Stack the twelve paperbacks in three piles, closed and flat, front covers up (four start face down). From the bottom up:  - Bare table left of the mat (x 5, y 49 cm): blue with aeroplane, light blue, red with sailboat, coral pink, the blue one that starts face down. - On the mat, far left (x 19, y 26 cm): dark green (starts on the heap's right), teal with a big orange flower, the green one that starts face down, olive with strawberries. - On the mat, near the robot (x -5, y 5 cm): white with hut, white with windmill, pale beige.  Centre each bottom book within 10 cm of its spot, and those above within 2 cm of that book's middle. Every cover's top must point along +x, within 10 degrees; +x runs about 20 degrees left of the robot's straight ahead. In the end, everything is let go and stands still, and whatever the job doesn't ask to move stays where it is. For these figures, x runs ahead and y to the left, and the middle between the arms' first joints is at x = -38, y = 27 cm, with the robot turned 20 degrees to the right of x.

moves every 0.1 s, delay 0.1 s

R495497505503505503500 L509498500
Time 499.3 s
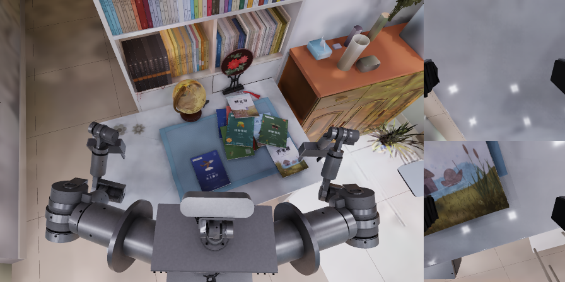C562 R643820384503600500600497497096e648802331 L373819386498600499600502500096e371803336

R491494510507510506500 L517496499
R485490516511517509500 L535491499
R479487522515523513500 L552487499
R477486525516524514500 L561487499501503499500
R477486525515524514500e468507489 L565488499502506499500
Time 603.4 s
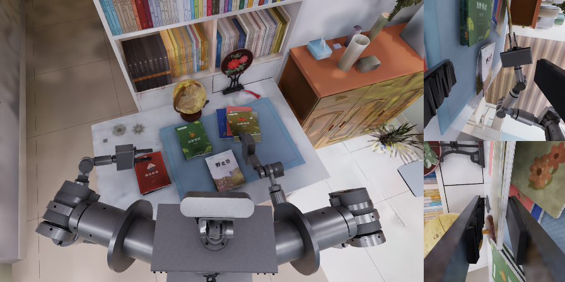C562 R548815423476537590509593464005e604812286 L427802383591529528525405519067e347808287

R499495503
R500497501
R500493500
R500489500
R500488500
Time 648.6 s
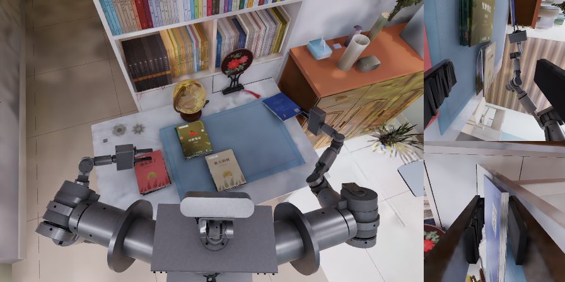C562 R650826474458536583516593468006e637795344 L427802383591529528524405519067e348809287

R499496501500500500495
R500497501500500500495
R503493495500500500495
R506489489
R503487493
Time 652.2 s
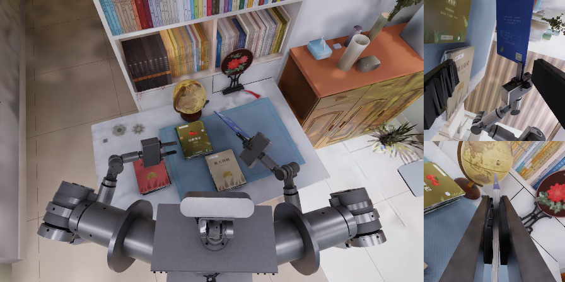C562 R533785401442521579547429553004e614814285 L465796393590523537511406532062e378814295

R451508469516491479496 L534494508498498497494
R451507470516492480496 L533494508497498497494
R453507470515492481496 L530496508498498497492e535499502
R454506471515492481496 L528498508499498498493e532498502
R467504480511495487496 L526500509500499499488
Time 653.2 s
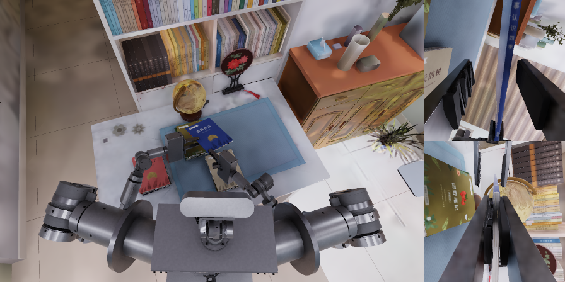C562 R504790383438521576503404529004e607813282 L489796401589520540505407536021e400813299

L500500500501500500494
hold
hold
hold
hold
L500500500500500500482
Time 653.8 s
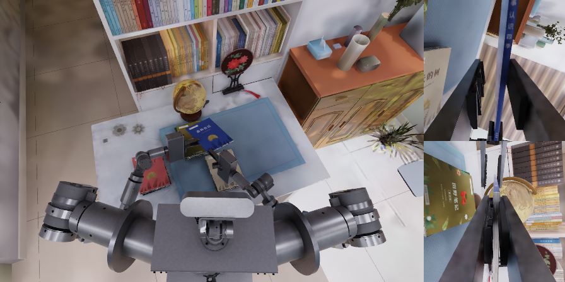C562 R504790383438521576503404529004e607813282 L489796401589520540505407536018e400813299

L500500500500500500482
L500500500500500500495
L500500500500500500495
L500500500500500500495
R500500500500500500514
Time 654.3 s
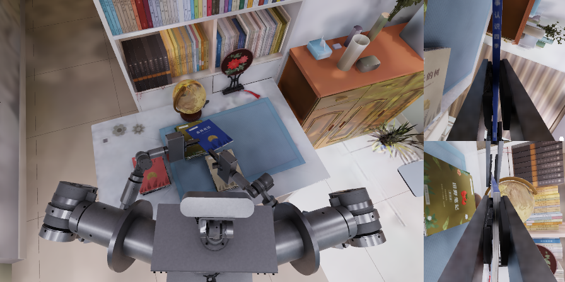C562 R504790383438521576503404529005e607813282 L489796401589520540505407535005e400813299

hold
R500501499499500500494
R500501499499500500490
hold
hold
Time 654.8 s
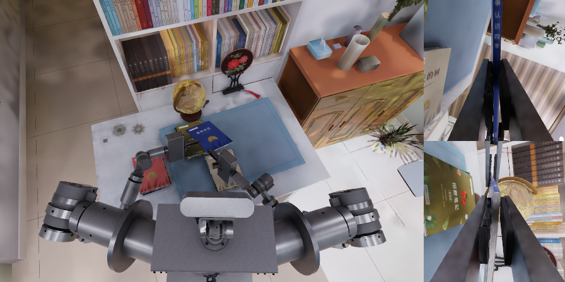C562 R504790383438521576503404529008e607813282 L489796401589520540505407536005e400813299

hold
hold
R500500500500500500516
R500500500500500500516
hold
hold
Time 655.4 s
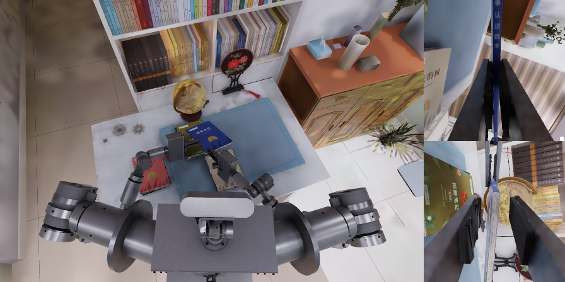C562 R504790383438521575503404529023e607813282 L489796401589520540505407535005e400813299

hold
hold
R503498496500500500518
R507497491500500500518
R511497487500500500522
R514496484500500500518
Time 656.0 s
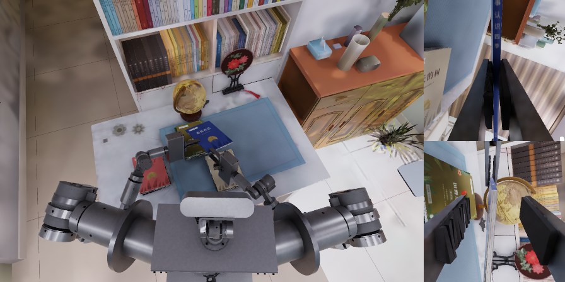C562 R507788380438521576503404529056e609813279 L489796401589520540505407535005e400813299

R508498491e504499486
R501501498e498499492
hold
hold
hold
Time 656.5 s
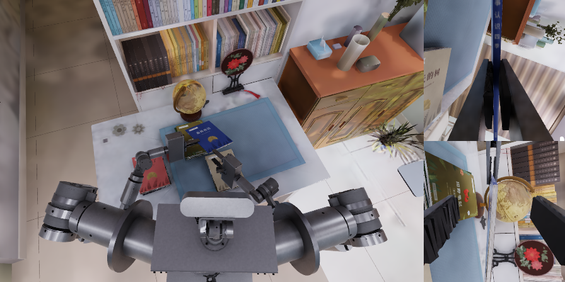C562 R509788377438521575503404529059e611813276 L489796401589520540505407535005e398813299

R504498501500500500511 L491501496501502501496
R507495503500500500511 L483501492502503503496
R509493504501500500517 L465503486504505506496
R510493504501500500515 L449504478505508507496
R509494503500500500514e500500499 L441505476506509508496
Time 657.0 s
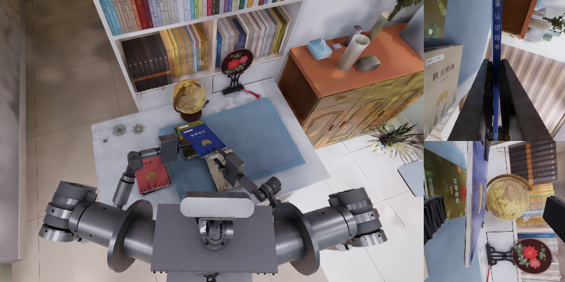C562 R513786379438520575503404529085e612814277 L475797394591525533515406530005e385814299

R508494503500500500511e498499497 L439505476507510509496
R504497502 L438505476507510510496e447494497
L437505475507510510496e450491494
L440505476506508508496
L441508477505507507496
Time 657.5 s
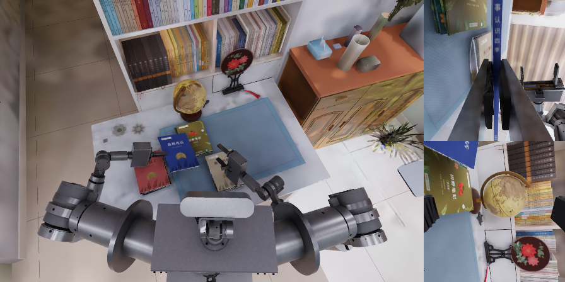C562 R515784379438520576503404529095e612813276 L441800380591537519535407513005e356810296

Re495498492 L445512478504505505496
Re494497491 L448515479502503503496
L451518479
L453519481
L466514486
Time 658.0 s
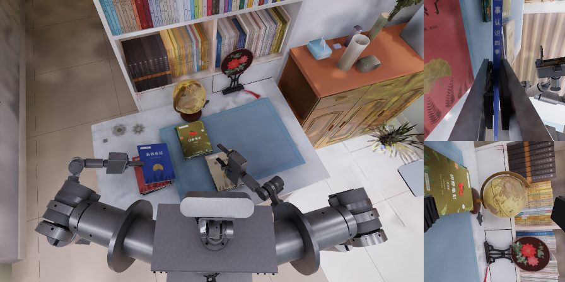C562 R515784379438520576503404529095e610813274 L411808368590540515540409507005e338804283

L479509491e496496485
Re493497490 L490510496e502500492
Re493497490 L498511500
L500511500
L500511500
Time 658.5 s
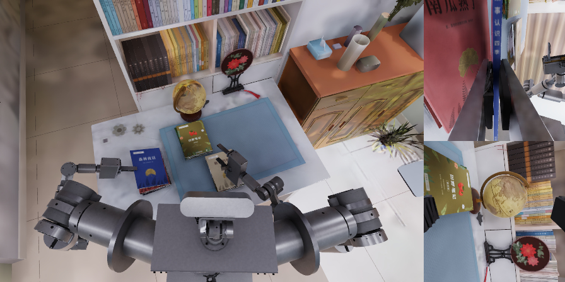C562 R515784379438521575503404529095e609812272 L407814366590541515540409507005e336802278

L500507499500500503514
L500503499499500506513
Re494497491 L500504499499500507517
Re493497490 L500507499499500507513
L501509499499500507516
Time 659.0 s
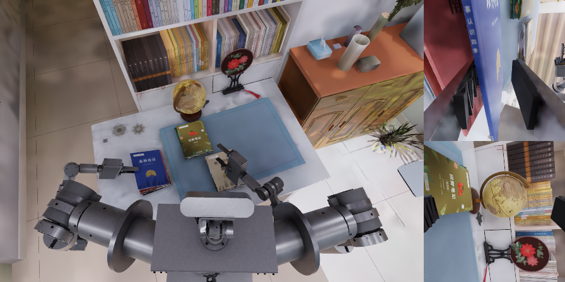C562 R515784379438520576503404529095e608812271 L407817366585550515549413509031e335802278

L502509500499500507513
L503509500498500507516e493496506
L503508500499500507513e493496507
Re494497492 L504506500499501507516
Re493496491 L506503501499500507513
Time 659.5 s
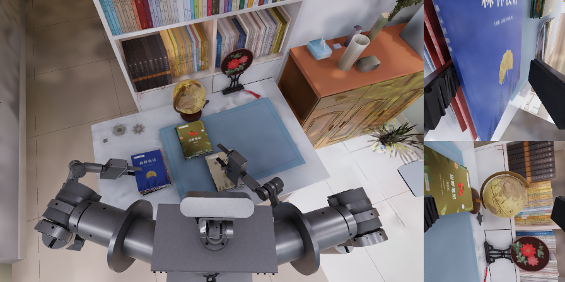C562 R515784379438520576503404528095e607811270 L408822366578562513561421511067e333800281

L500500501500500504509
L494498499500501500506
L490495498500500500510
L489493498500500500508
L488487498500500497510
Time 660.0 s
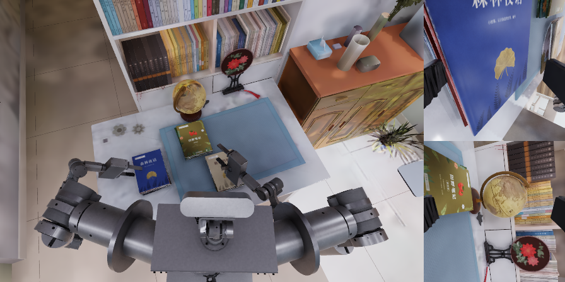C562 R515784379438520576503404529095e606811268 L406820366576564513563423511084e330799282

Re494497493 L487481498501500495508
Re494497492 L488480498502500492506
L490480498503500490500
L490481498501500494500
L489481497
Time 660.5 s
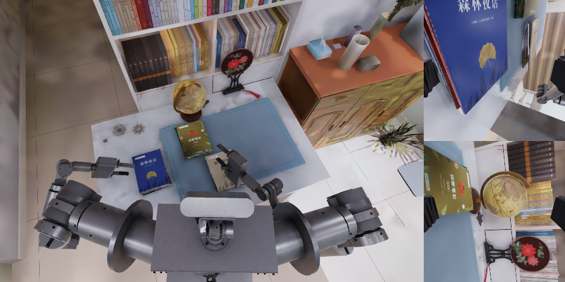C562 R515784379438520576503404529095e604810267 L399808364584553514552415509095e323794279

L489480497
L489480497
L493489498e451455493
L497500497e471471495
L499503496
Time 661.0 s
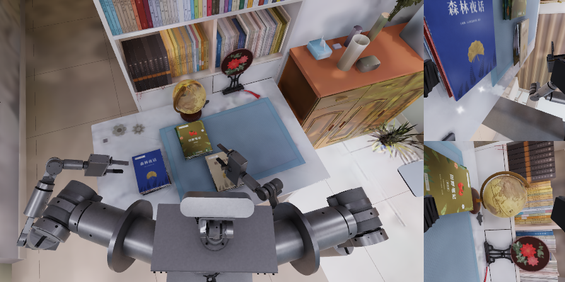C562 R515784379438520576503404529095e604810266 L395802363584553514552415510095e312783278

hold
Le508508500
Le513515500
Le512514500
Le511513500
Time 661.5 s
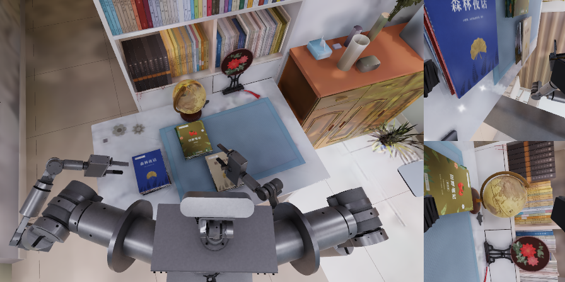C562 R515784379438520576503404529095e604810266 L395802363584553514552415510095e309780278

Le512513500
Le513515500
Le513515500
Le514516500
Le514516500
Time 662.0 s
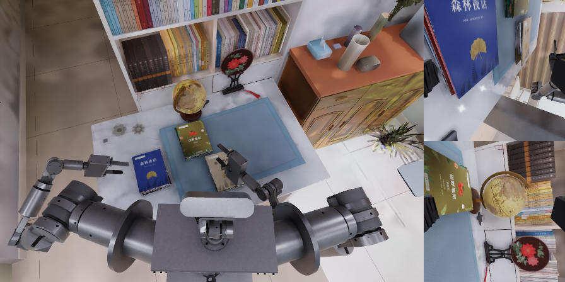C562 R515784379438520576503404529095e604810266 L395802363584553514552415509095e309780278

Le514516500
Le514516500
Le514516500
Le514516500
Le514516500
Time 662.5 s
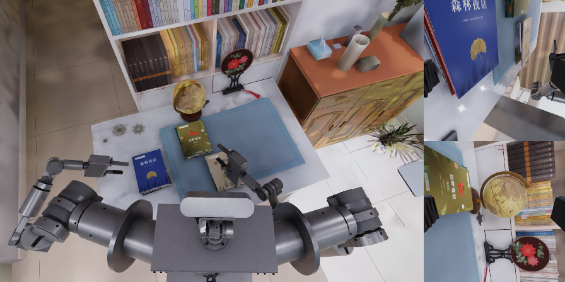C562 R515784379438520576503404529095e604810266 L395802363584553514552415509095e308779278

Le514516500
Le514516500
Le514516500
Le514516500
Le514516500
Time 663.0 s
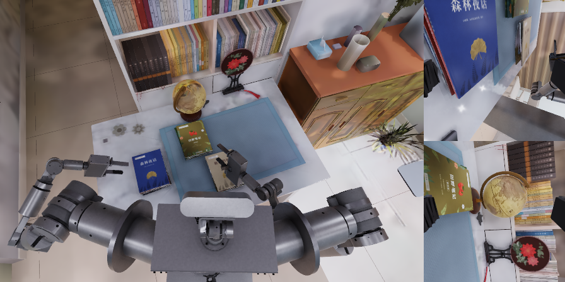C562 R515784379438520576503404529095e604810266 L395802363584553514552415509095e308779278

done
